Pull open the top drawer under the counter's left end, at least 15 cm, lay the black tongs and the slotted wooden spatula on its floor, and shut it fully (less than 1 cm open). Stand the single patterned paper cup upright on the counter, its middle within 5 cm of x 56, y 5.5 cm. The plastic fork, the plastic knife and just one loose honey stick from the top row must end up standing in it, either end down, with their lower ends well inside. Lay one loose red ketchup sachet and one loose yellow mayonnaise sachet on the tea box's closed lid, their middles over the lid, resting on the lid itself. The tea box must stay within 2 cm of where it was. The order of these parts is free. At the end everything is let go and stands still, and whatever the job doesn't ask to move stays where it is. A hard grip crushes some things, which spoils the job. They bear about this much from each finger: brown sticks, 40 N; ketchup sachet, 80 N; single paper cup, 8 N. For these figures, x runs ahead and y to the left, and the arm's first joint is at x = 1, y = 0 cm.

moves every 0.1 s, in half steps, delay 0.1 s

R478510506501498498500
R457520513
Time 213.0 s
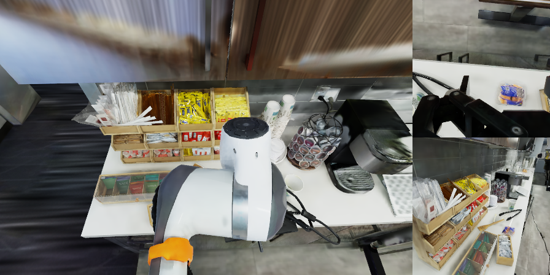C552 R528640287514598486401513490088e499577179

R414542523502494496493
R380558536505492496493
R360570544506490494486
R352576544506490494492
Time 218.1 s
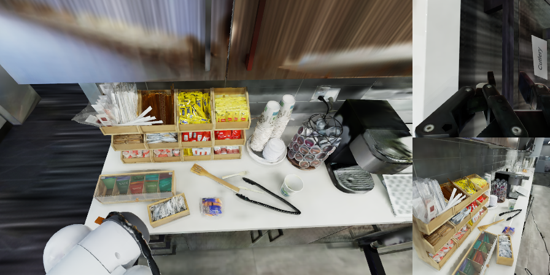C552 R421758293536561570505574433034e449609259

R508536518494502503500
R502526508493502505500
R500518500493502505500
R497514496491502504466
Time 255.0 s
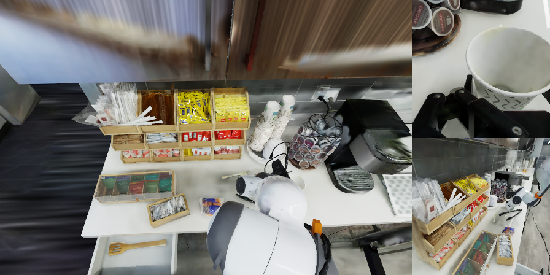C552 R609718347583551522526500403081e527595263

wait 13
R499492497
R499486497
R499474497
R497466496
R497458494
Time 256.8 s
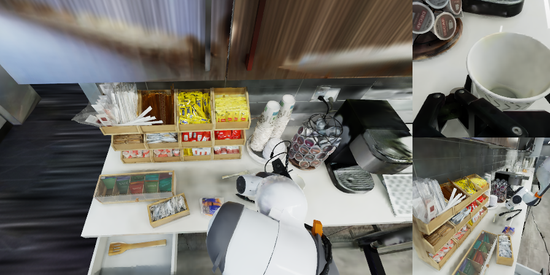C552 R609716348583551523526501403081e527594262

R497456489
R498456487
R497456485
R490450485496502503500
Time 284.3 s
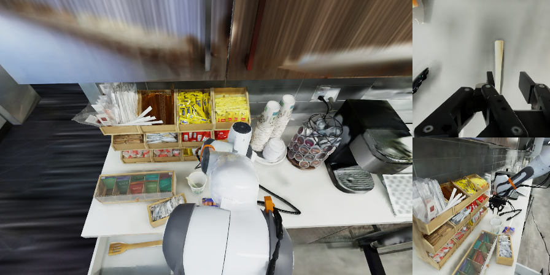C552 R534718367500600502480498598036e510592266

R507518499
R504510500
hold
R499496497
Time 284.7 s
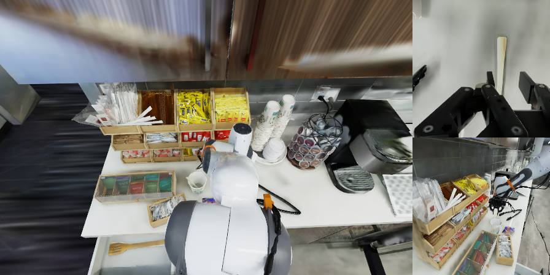C552 R536721367500600500479500598036e510594268

R497494496
R496494495
R497496494
R497496494
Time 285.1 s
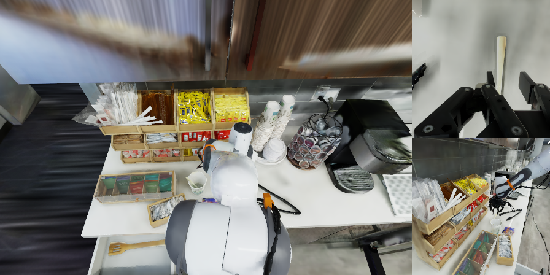C552 R536721367500600500478500598036e510594268

R497496496
R497496496
R497496496
R497496496
R497506496
R500516496
R500536496500502500500
R502554496
R503566499
R504570505
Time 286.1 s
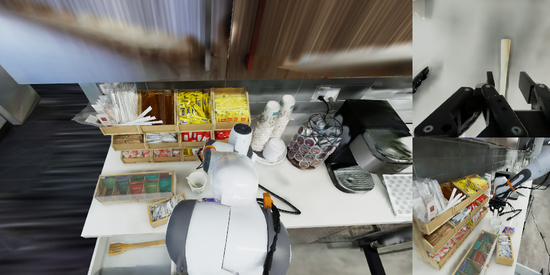C552 R535724365499600497479502598036e510595269

R506562510
R507550513505502498500
R506540515505502498500
R505534516507502499500
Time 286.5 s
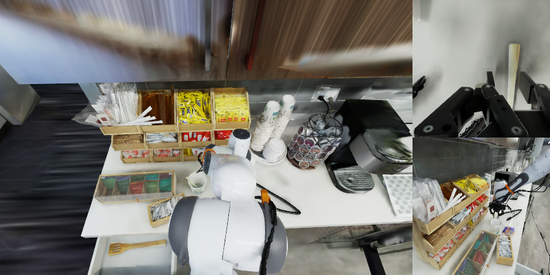C552 R535730364499600497479503598036e510598271

R506528519507502499500
R506526519507502499500
R506524517505500498500
R506520517505500498500
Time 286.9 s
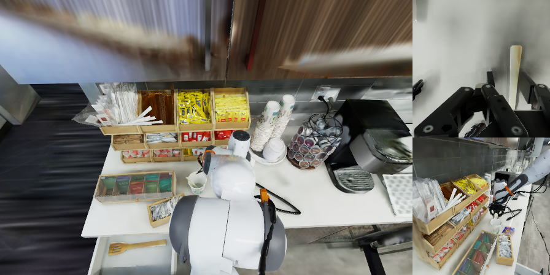C552 R535732364499600497480503598036e511598272

R506518517505500498500
R506516519506500497500
R506516519508500498500
R505516516
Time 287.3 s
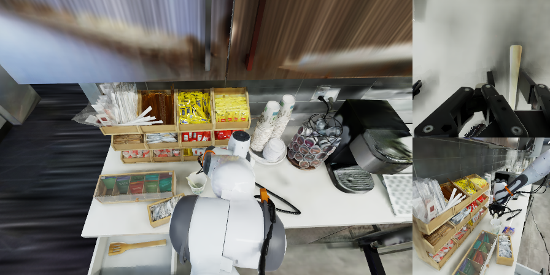C552 R535733365499600498480502598036e511599272

R503512511
R502508505
R501508503
R500508500
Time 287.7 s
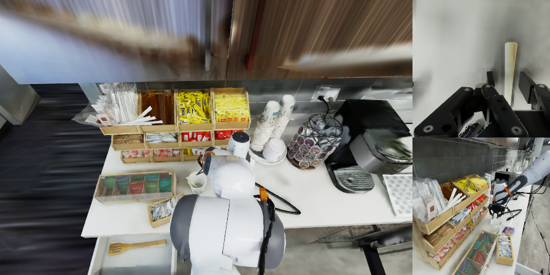C552 R536734366500600500480500598036e511599273

R500508500
R500508500
R500508500
R500508500
R500508500
R500508500
R500508500
R500502500
R500494500
R500494500499500502464
R500494500499500502464
R500494500499500502467
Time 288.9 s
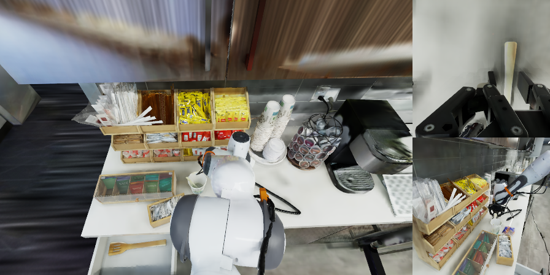C552 R536733367500600500480500598022e511599273

R496496498497500501477
R497490494497500501488
R497490494497500501491
R495490493497500501491
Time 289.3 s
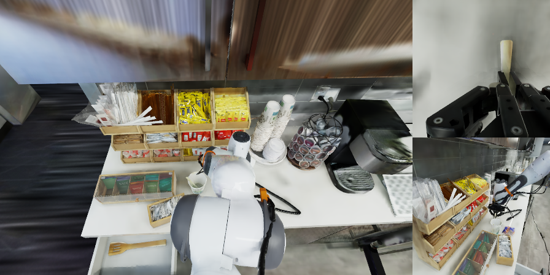C552 R536733367500600500480500598009e511600273

R495490493497500501491
R495490493
R495490493
R497490494
R497490494
R497490494
R497490494
R497490494
R497490494
R497490496
R497492496
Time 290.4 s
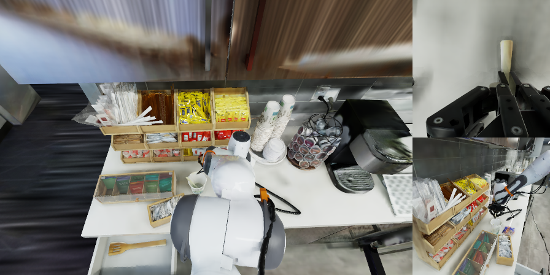C552 R536733366500600499480501598009e511599273

R499494497
R499496497
hold
hold
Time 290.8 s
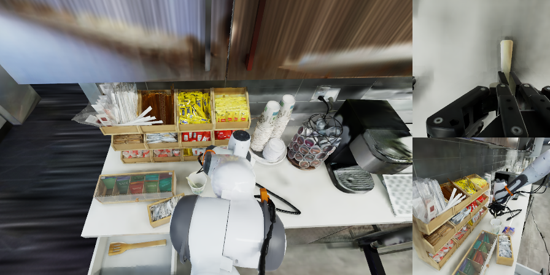C552 R536732366500600499480501598008e511599272

R500502496
R500502496
hold
hold
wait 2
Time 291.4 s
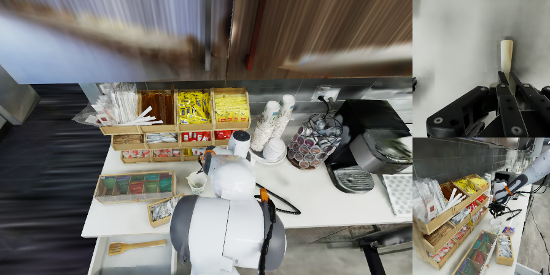C552 R536732366500600499480501598008e511599272

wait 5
R501482503
R501464503
R500426500
R497394496499502502491
R472364476499512515491
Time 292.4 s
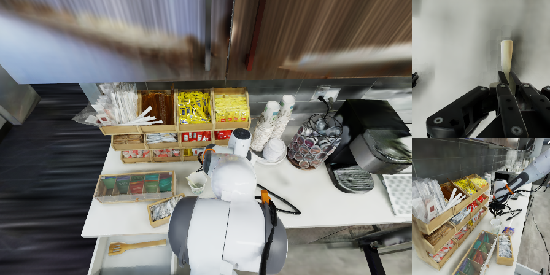C552 R536725367500600500480500598008e510595269

R449344460498522529491
R425338445496530544491
R411338437497534551491
R400344438498538558491
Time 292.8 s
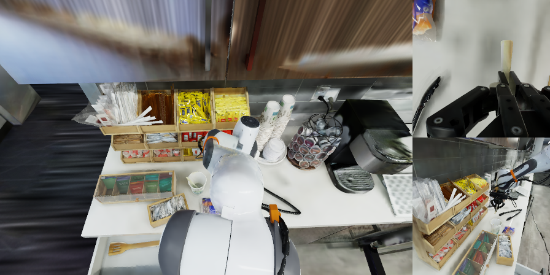C552 R529705363486599501489498599008e509587259

R391350440500540562491
R380360448504542568491
R372368455507544575491
R377392467510544576491
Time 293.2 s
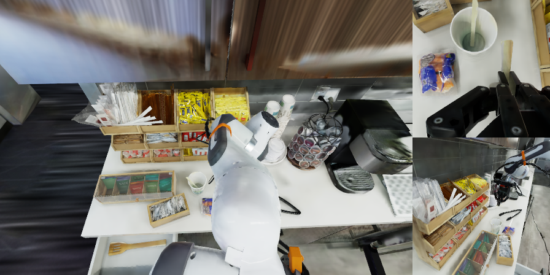C552 R510680356452587510513496599008e508577244

R385412476513542576491
R402440487515540572491
R416460495519538570491
R431480501522536564491
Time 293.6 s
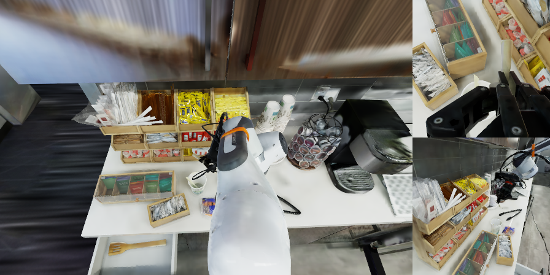C552 R493668354427562529536498593008e506574234

R442492507523534563491
R463520505517524544491
R481544506513514526491
R495562509507508513491
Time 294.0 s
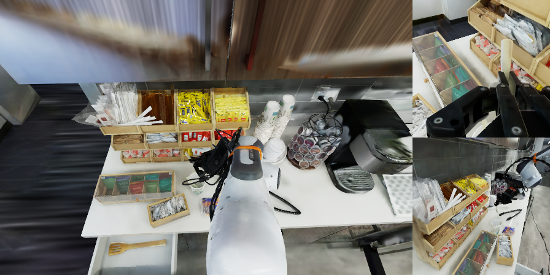C552 R485669354420540544548501588008e506573233

R499570515505504507491
R506578517
R511584517
R515588518
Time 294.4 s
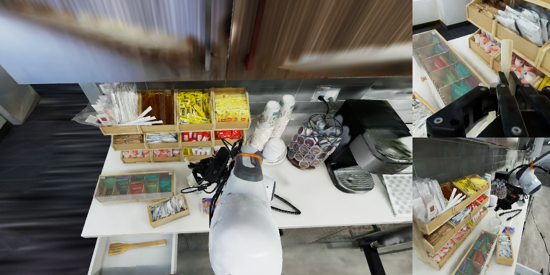C552 R484680352419537546550501587008e507575238

R518590517
R521588516
R520584518
R519572520
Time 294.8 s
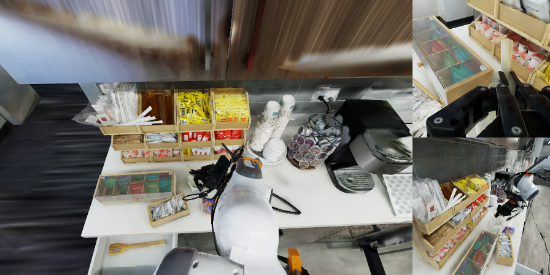C552 R485691351420538546550501587008e509578245

R517560523
R517544528
R516534529
R514522528
